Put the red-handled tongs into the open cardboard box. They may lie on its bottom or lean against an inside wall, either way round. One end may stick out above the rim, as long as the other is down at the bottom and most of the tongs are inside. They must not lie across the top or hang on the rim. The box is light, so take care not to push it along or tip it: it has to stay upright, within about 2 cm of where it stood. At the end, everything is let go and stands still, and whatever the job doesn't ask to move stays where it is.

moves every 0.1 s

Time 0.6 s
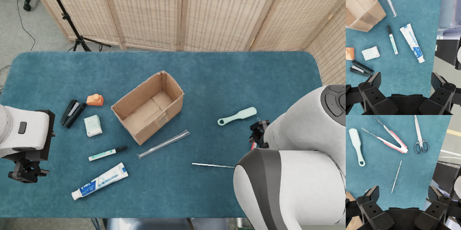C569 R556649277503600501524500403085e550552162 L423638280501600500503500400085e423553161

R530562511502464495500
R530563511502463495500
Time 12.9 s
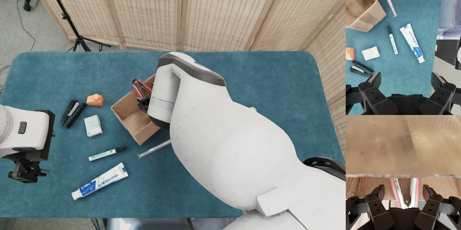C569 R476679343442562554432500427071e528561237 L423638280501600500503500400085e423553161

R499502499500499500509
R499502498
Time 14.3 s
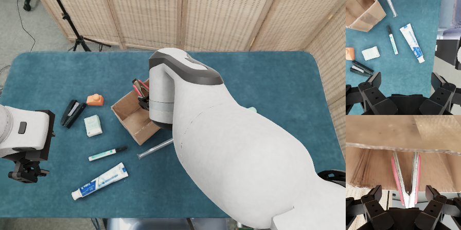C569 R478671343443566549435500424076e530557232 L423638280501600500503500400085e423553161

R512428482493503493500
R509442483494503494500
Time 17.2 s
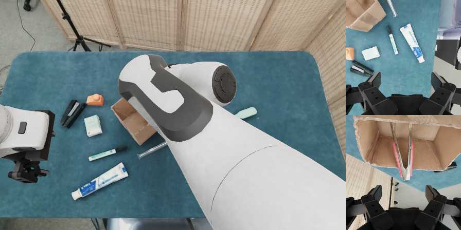C569 R481652338451574545432500426076e536550218 L423638280501600500503500400085e423553161

hold
hold
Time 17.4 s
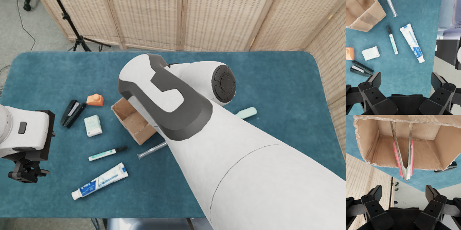C569 R481652338451574545432500426076e536550218 L423638280501600500503500400085e423553161

hold
hold
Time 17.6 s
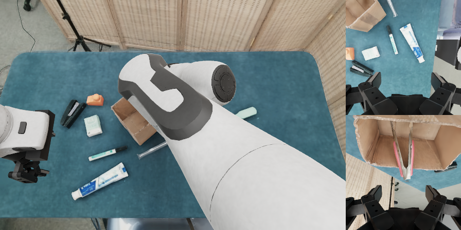C569 R481652338451574545432500426076e536550218 L423638280501600500503500400085e423553161

hold
hold
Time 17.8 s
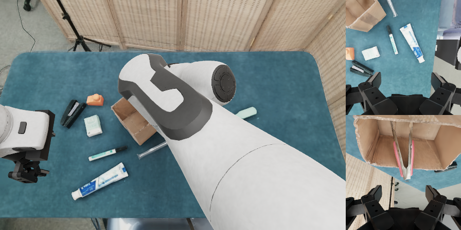C569 R481652338451574545432500426076e536550218 L423638280501600500503500400085e423553161

hold
hold
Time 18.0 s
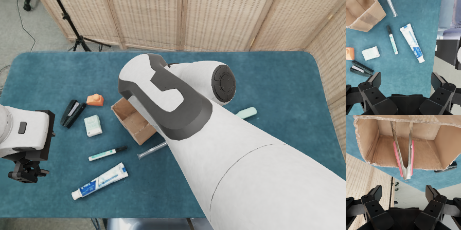C569 R481652338451574545432500426076e536550218 L423638280501600500503500400085e423553161

hold
hold
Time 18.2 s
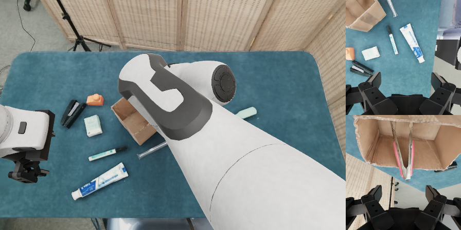C569 R481652338450574545432500426076e536550218 L423638280501600500503500400085e423553161

hold
hold
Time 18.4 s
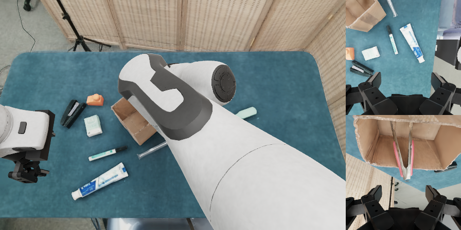C569 R481652338450574545433500426076e536550218 L423638280501600500503500400085e423553161

hold
hold
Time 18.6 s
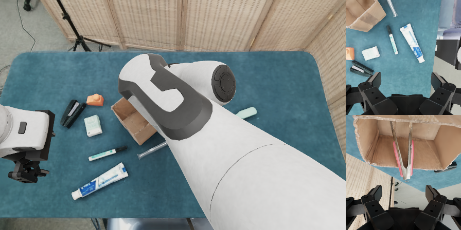C569 R481652338450574545433500426076e536550218 L423638280501600500503500400085e423553161

done
